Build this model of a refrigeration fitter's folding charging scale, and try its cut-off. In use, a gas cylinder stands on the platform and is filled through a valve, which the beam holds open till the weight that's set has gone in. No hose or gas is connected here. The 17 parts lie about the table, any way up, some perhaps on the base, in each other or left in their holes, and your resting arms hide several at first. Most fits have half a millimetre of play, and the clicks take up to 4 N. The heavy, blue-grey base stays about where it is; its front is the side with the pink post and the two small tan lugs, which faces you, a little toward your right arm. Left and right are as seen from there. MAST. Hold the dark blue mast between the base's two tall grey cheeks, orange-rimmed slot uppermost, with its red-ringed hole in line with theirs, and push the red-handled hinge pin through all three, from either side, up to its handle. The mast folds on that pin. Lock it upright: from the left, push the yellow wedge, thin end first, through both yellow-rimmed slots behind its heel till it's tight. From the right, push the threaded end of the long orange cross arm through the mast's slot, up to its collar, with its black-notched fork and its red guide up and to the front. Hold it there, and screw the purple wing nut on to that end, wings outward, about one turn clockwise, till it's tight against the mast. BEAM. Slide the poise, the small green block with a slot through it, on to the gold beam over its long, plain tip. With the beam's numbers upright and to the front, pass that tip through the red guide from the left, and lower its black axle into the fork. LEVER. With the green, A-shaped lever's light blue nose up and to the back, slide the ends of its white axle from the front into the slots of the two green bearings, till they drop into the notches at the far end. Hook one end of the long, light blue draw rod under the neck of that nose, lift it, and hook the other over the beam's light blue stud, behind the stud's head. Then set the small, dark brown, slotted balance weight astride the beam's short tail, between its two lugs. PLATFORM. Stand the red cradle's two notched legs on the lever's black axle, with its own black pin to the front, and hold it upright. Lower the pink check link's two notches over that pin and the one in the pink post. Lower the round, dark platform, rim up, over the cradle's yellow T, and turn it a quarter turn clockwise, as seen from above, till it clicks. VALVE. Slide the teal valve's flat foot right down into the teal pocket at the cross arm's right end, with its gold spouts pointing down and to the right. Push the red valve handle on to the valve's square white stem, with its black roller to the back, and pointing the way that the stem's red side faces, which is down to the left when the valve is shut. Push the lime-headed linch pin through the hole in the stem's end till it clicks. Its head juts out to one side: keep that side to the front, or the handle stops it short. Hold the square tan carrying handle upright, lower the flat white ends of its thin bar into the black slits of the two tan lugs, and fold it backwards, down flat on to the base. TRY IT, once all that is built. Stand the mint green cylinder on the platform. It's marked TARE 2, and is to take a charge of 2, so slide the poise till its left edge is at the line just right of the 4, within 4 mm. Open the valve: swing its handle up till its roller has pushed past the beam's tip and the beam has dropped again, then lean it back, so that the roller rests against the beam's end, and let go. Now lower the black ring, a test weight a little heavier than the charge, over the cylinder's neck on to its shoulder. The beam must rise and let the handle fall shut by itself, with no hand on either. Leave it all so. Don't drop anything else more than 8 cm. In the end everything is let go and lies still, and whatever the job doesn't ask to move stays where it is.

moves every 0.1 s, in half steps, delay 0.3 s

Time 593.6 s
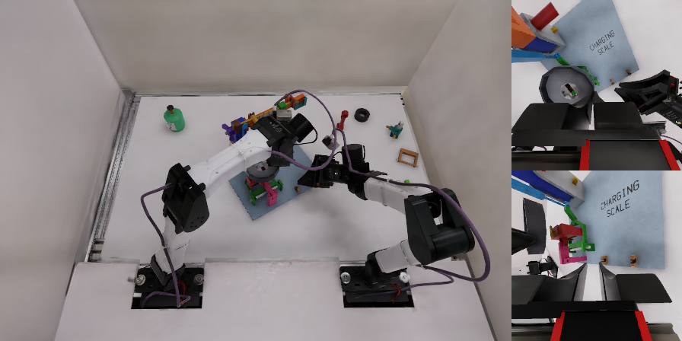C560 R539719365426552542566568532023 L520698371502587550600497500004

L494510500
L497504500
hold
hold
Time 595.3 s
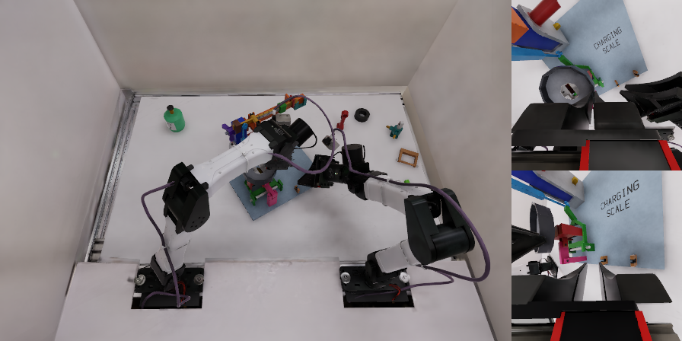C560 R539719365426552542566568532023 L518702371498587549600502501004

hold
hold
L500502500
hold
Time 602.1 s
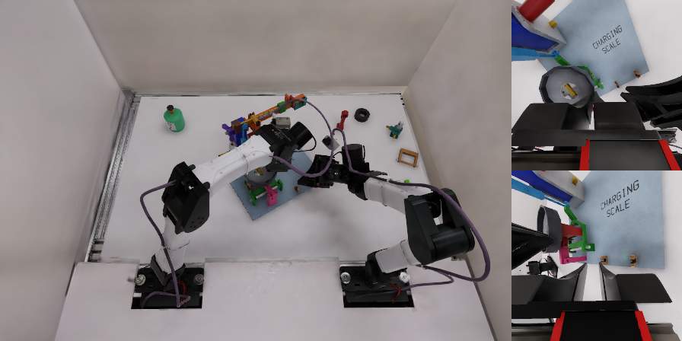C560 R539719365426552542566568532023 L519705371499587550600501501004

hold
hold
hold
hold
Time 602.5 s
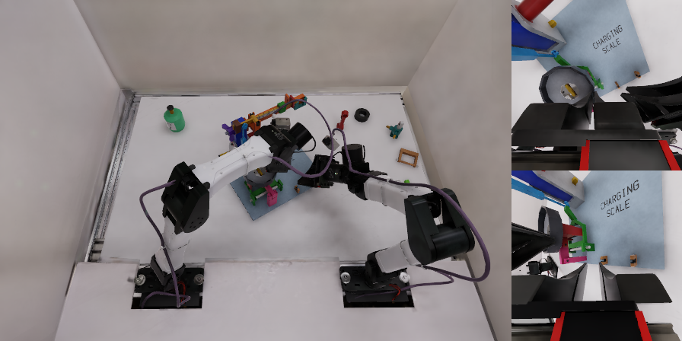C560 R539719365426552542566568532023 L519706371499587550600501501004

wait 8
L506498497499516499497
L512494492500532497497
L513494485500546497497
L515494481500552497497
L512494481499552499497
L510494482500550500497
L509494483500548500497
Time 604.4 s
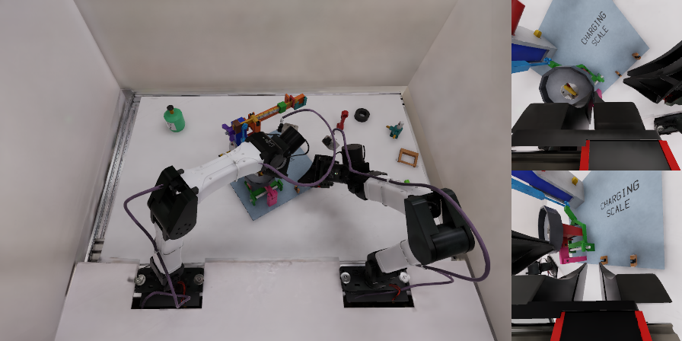C560 R539719365426552542566568532023 L519706366514587548595501469004

L503494483500544497497
L503494483499542499497
L502494484499542499497
L500494486499542499497
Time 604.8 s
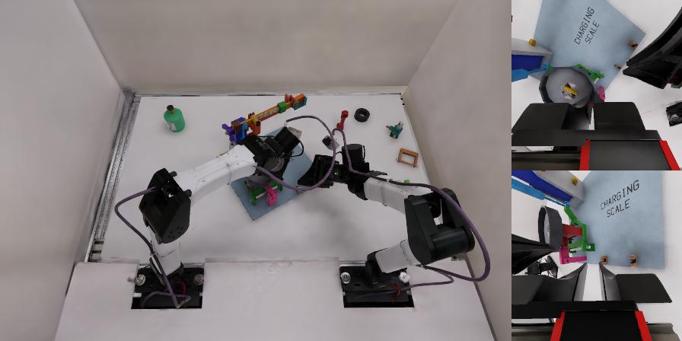C560 R539719365426552542566568532023 L518706364523587545588501453004

L499494484500542497497
L499494482500540497497
L499494482499540499497
L498494483499540499497
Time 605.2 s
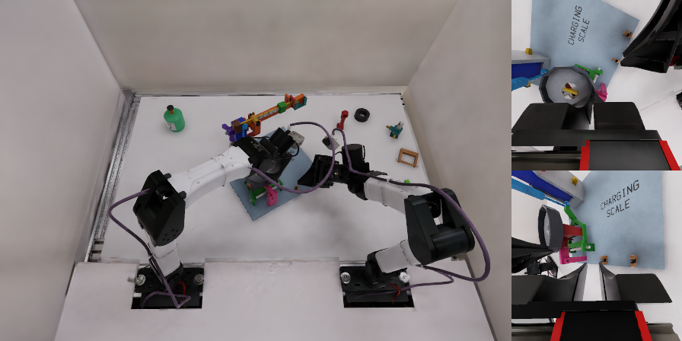C560 R539719365426552542566568532023 L517706362529587540579502439004

L498494486499540499497
L496494484497540497497
L496494484497538497497
L493496481496538498497
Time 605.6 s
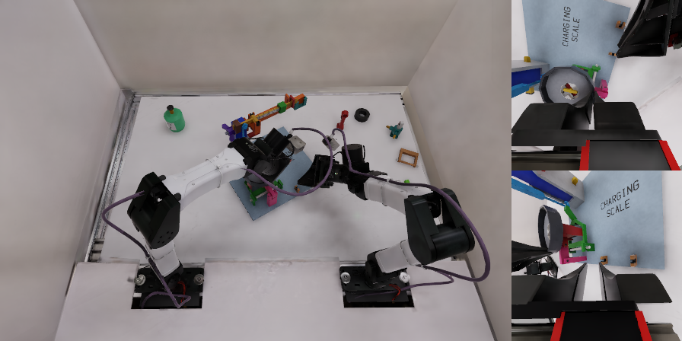C560 R539719365426552542566568532023 L516706360536587534567502426004

L491496479497538500497
L491496479497538500497
L488498478496538501497
L489498480494536500497
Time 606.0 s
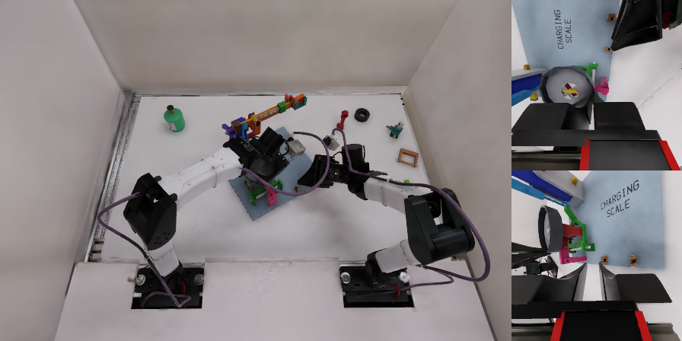C560 R539719365426552542566568532023 L515706359540587529557501418004

L489498480494536500497
L488500478494536500497
L488502478494536500497
L488502478493534501497
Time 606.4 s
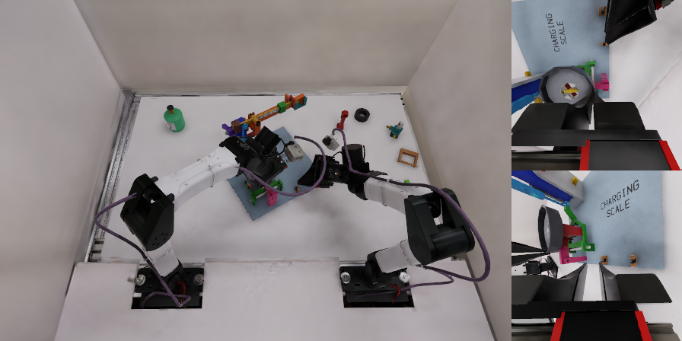C560 R539719365426552542566568532023 L513706358544587523544502410004

L487502477493534501497
L485502478493534501497
L485502478493534501497
L486498480493532501497
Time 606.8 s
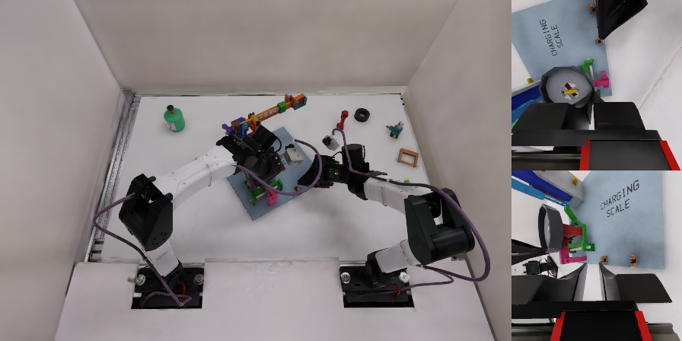C560 R539719365426552542566568532023 L512706358546587518533502406004

L486498483493532501497
L486498483493532501497
L486498483494530503497
L488498484494530503497
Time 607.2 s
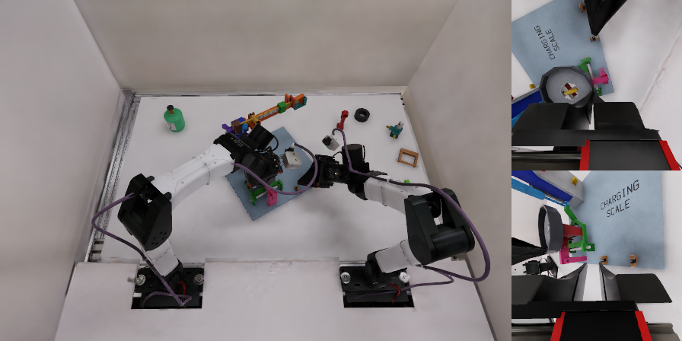C560 R539719365426552542566568532023 L511706357548587513522502402004

L486500485494530503497
L488498487493530501497
L489498488493528501497
L492498491493524501497
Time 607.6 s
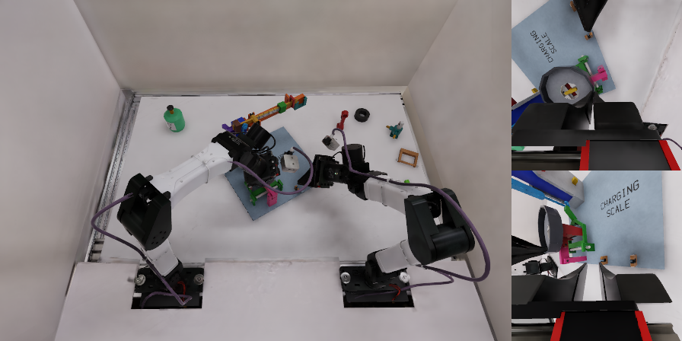C560 R539719365426552542566568532023 L509706356549587508511503401004

L493498496493520501497
L497498497493514501497
L500498497493510501497
L500498497494508500497
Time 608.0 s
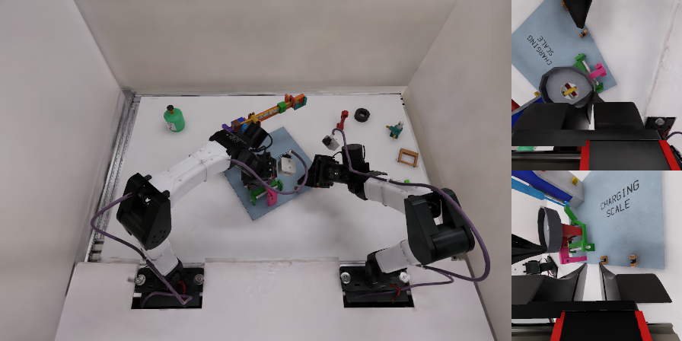C560 R539719365426552542566568532023 L507706355549587503501503400004

L500500497494508500497
L502500496494506500497
L500500497493506501497
L502500496494506500497
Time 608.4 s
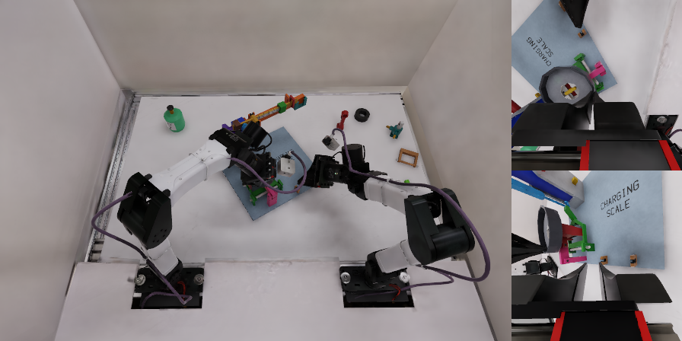C560 R539719365426552542566568532023 L507706355549587502498503400004

L502500496496506501497
L500500494
L500500494
L500500494
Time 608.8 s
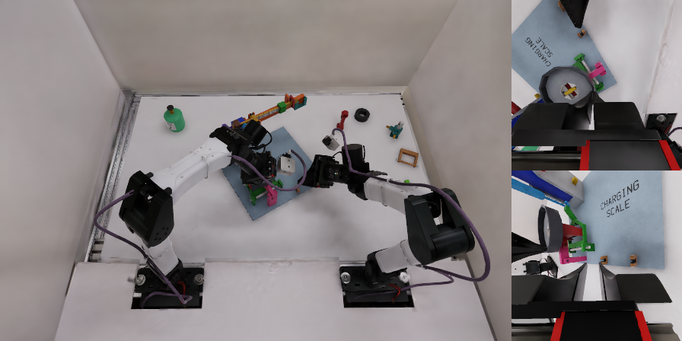C560 R539719365426552542566568532023 L507706356549587500498501400004

L500500494
L500500494
L502500496
hold
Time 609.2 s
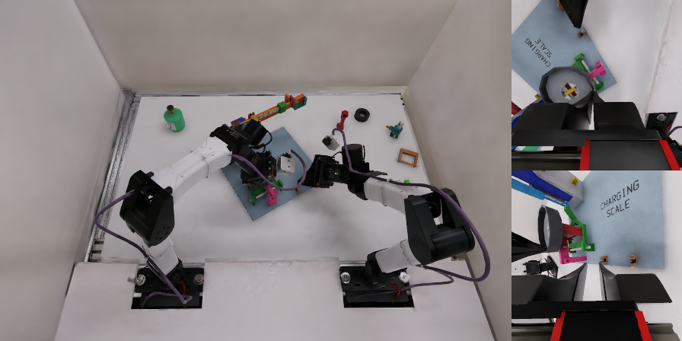C560 R539719365426552542566568532023 L507706356549587499497501400004

L501500499499502499514
L501500499499500499512
L501500499499498499510
L503500503
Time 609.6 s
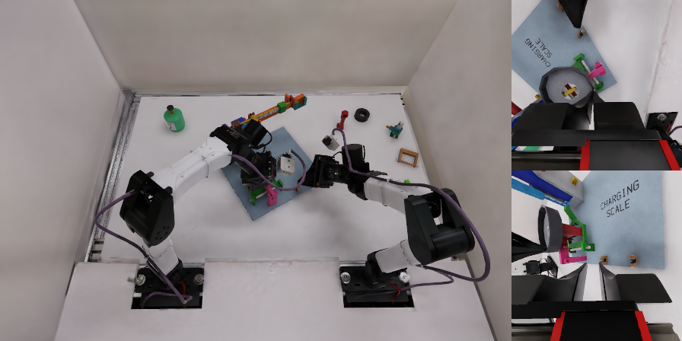C560 R539719365426552542566568532023 L507706356549587499496501400004

L503500506500492500500
L503500506500492500500
L496492501500494500500
L487486501500494503500
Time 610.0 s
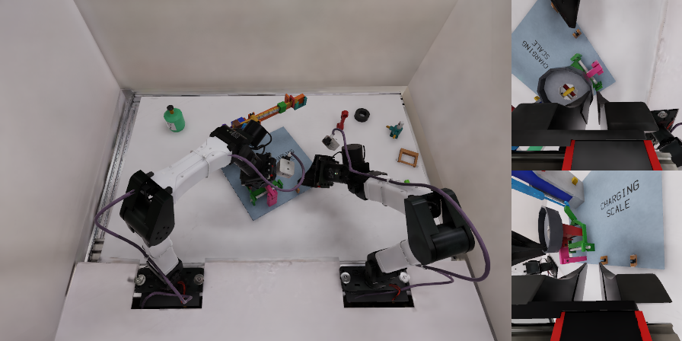C560 R539719365426552542566568532023 L506706355548587496492500400015

L480476499
L473468495497496503500
L469450502501496501500
L466436507504496499500
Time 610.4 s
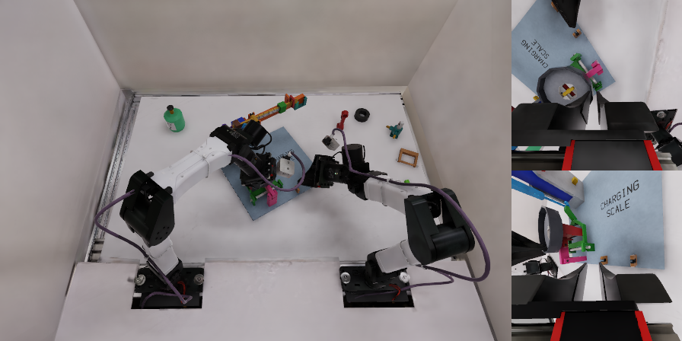C560 R539719365426552542566568532023 L506706354548588496493499400015

L474444505
L479458498
L486476491
L489484491
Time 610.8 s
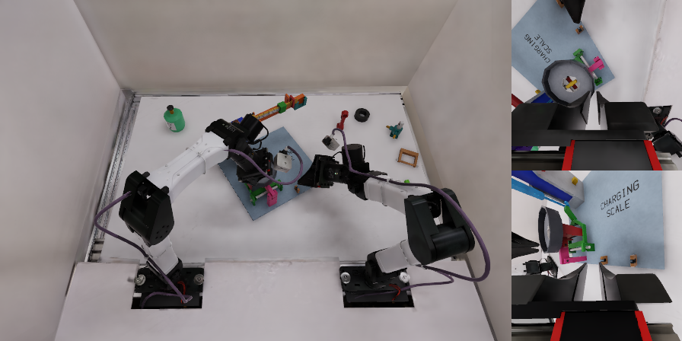C560 R539719365426552542566568532023 L504701356548588497496499400015

L492484494
L493484496
L493484496
L496488498
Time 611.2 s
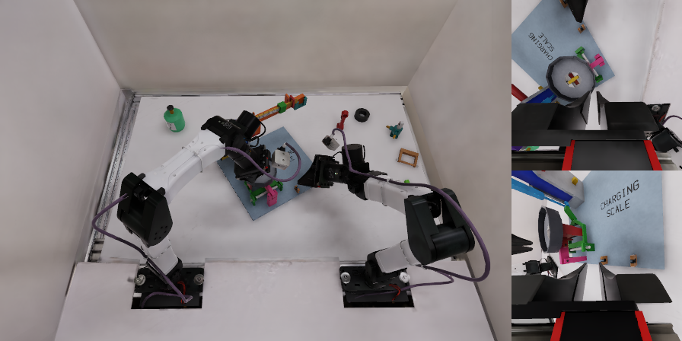C560 R539719365426552542566568532023 L502699356548588497497499400015

L497494500
hold
hold
hold
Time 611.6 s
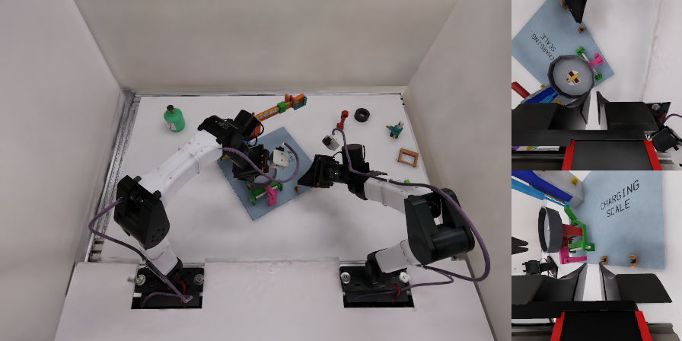C560 R539719365426552542566568532023 L501696355548587499496501400015

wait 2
R503478492494500497540
R505458482487500495540
R521430508492508488540
R534406536501516483522
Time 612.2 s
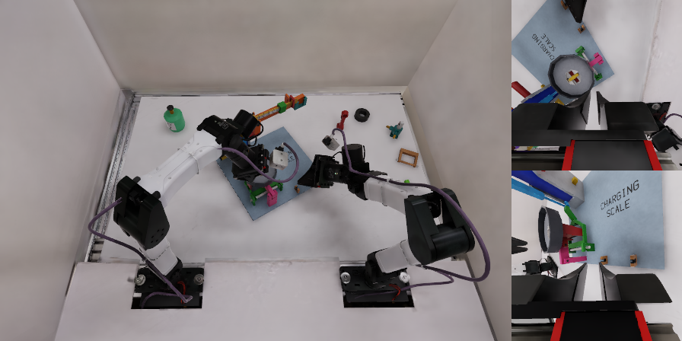C560 R539719365426553542566568532034 L501696355548587499496501400015

R549428561502522479517
R560462567496524476507
R563496564492524474500
R551516548489520477500
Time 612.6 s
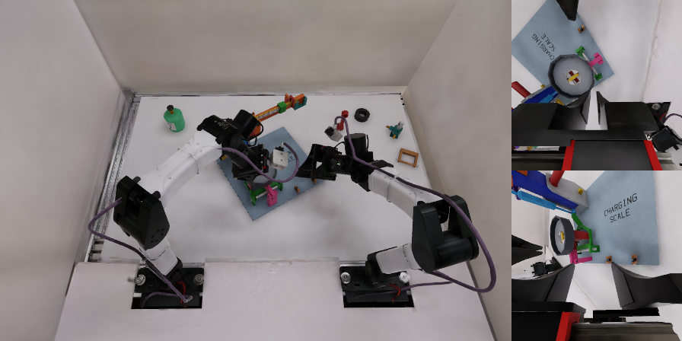C560 R541707369429555545569566529079 L501696355548587499496501400015

R552518547489520477500
R558510553495520477500
R567500568496522476500
R556502554498518480500
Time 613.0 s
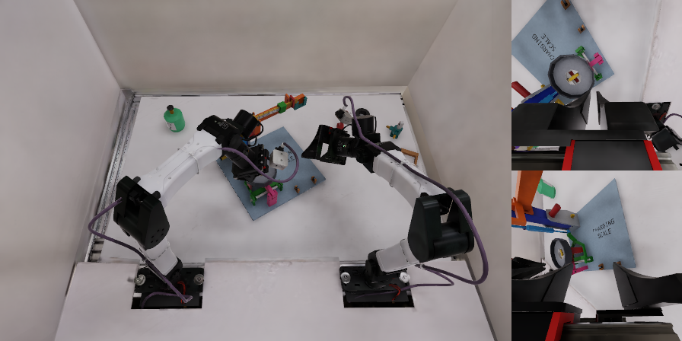C560 R548704380441562552578559518083 L501696355548587499496501400015

R559506548496516479500
R564510544494518479500
R575508556494520476500
R562508543495516480500
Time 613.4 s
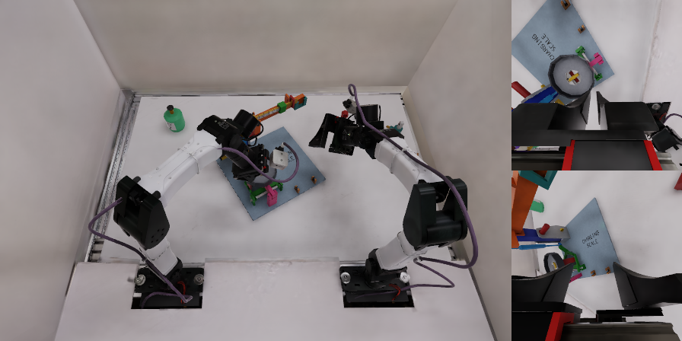C560 R556703390451567557584553509083 L501697355548587498496501400015

R565510537494516479500
R568512535491516479500
R582510546491520476500
R568510535492516480500
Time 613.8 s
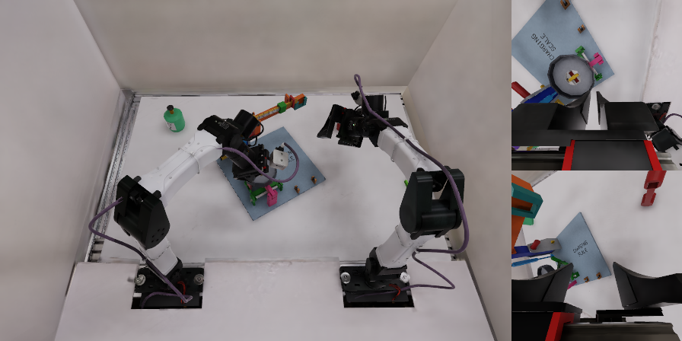C560 R564703398461570559588548501083 L501697355548588498496501400015

R573514528491516479500
R574514523489516477500
R588510535488518476500
R573510525491516479500
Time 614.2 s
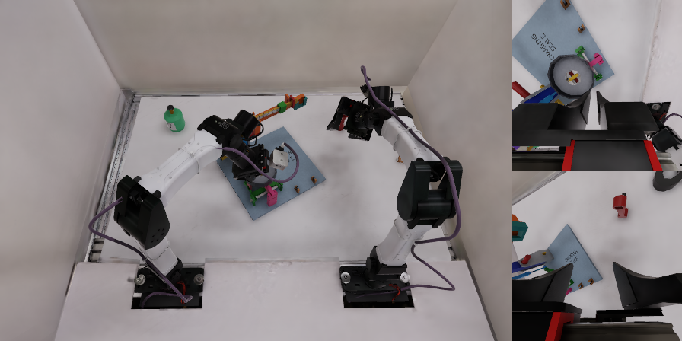C560 R574704405473575560591540491083 L501697355548588498496501400015

R577514518489516480500
R580518512486516480500
R593514523487518477500
R577512518489514480500
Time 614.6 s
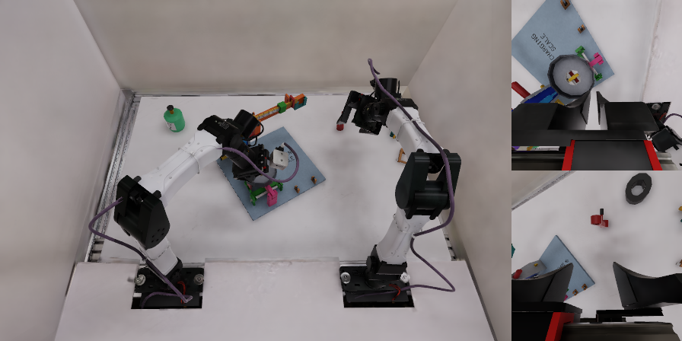C560 R584704411484579560593532482083 L501697355548588498496501400015

R579516508486516480500
R579516502485516478500
R595514510484518477500
R582514505486514480500
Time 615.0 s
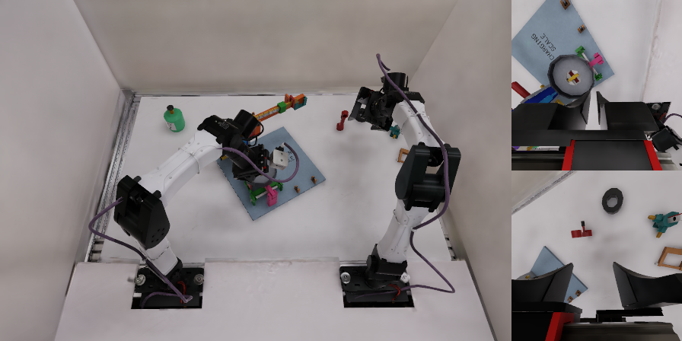C560 R595705415495581558593525473083 L501697355548588498496501400015

R585520500485514481500
R584524495484514480500
R593524500485516478500
R578520498486514480500
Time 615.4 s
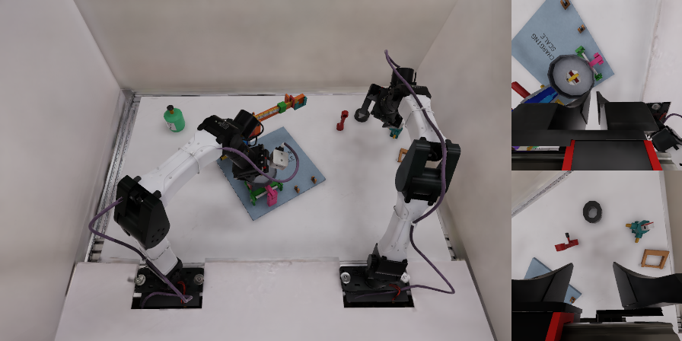C560 R605706418504583555592519465083 L501697355548588498496501400015

R575528492486514483500
R567528492485512484500
R565528496488510484500
R564528495489510486500
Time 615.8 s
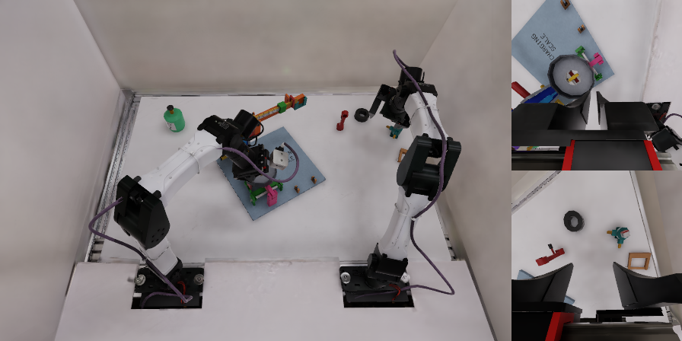C560 R617710420515585550590510457083 L501697355548588498496501400015

R550524489489508488500
R538520494492506491500
R530516499495502491500
R523518501496502493500
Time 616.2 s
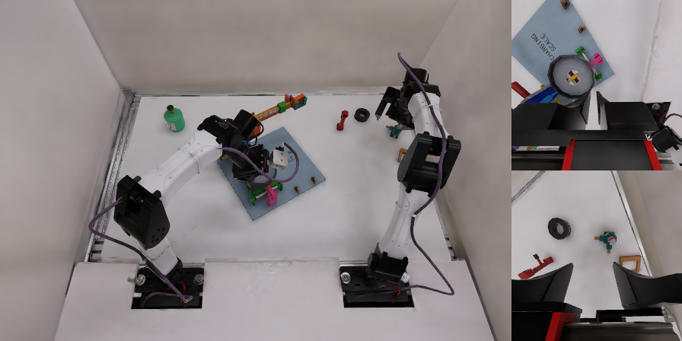C560 R624713421520586547588506453083 L501697355548588498496501400015

R523520501496502493500
R524518502496502493500
R525520506496502493500
R525518506499502493500
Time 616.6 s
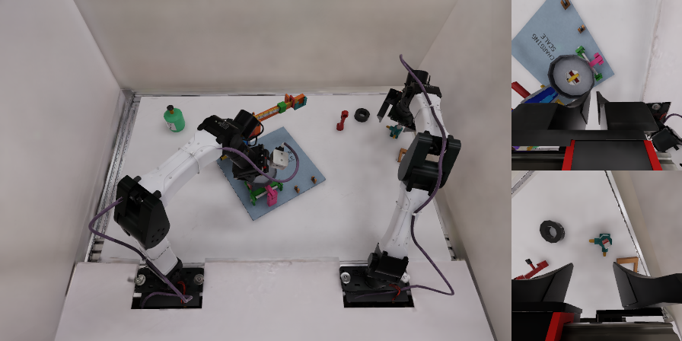C560 R627716421521587545587504451083 L501697355548588498496501400015

R524512505499502493500
R521506502499502493500
R518504499499500493500
R517504501499500493500
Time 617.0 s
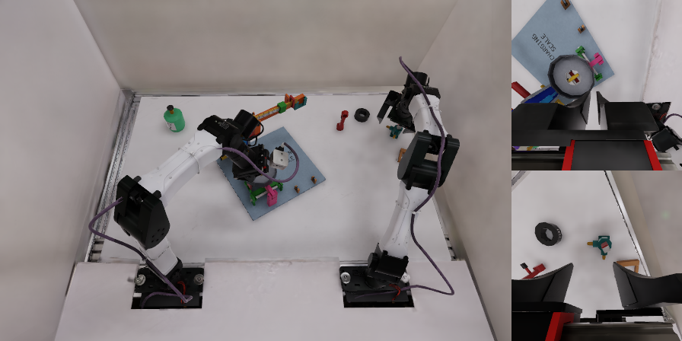C560 R628719422521587545587504450083 L501697355548588498496501400015

R516504499499500493500
R516504499497500494500
R514504498497500494500
R510504499
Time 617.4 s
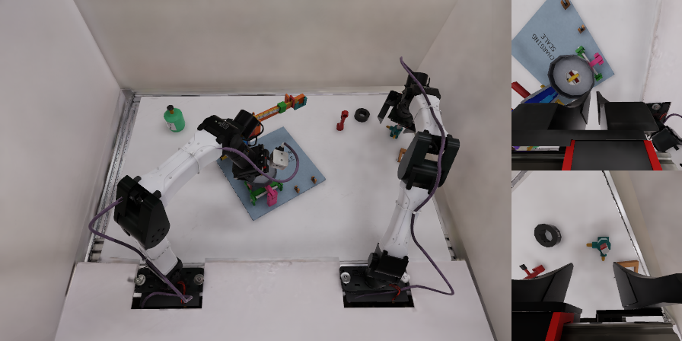C560 R629719422522587545587504450083 L501697355548588498496501400015

R506500497
hold
R499496501
R499496501
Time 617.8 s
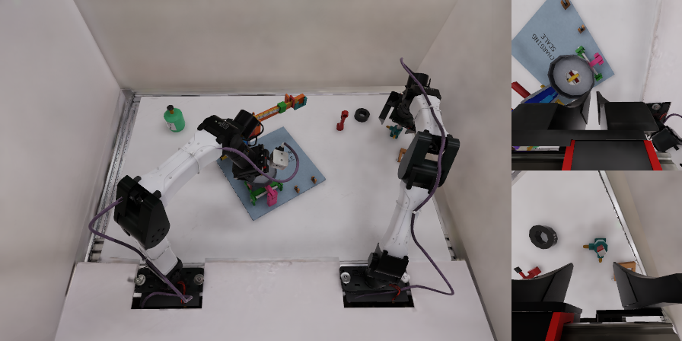C560 R630720422524587544587502450083 L501697355548588498496501400015

R499496501
hold
hold
hold
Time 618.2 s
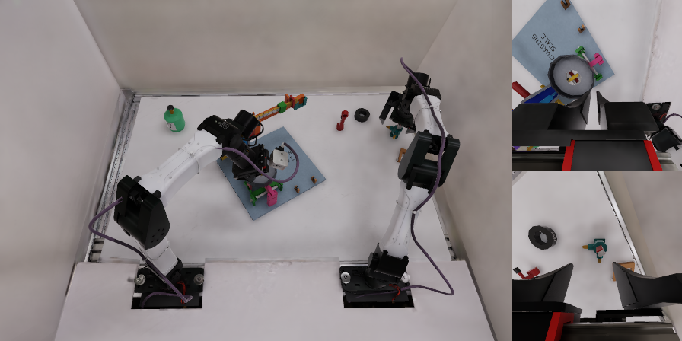C560 R631719422524586544587501451083 L501697355548588498496501400015

hold
R504512507
R511524514501500499500
R515534519
R518540516
R516536517
R515526519
R511512517
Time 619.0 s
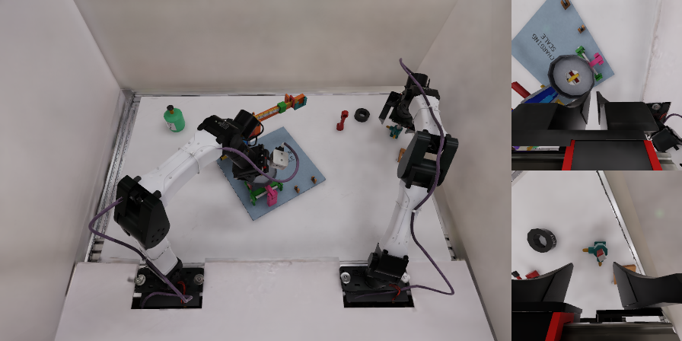C560 R631722424524587544587501451083 L501697355548588498496501400015

R508508517504500499500
R509510516
R508510514
R508514512
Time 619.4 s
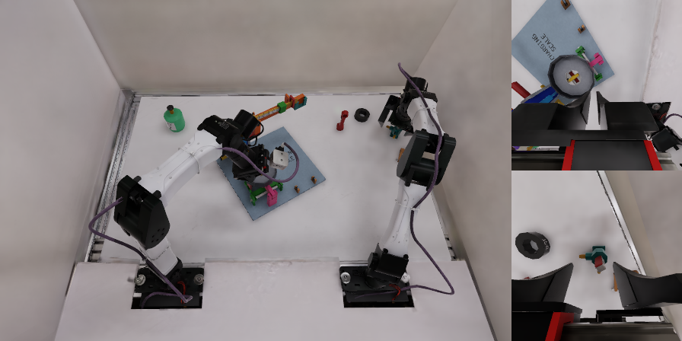C560 R633727425524587543587500450083 L501697355548588498496501400015

R508516509
R510514510
R510514510
R508510509
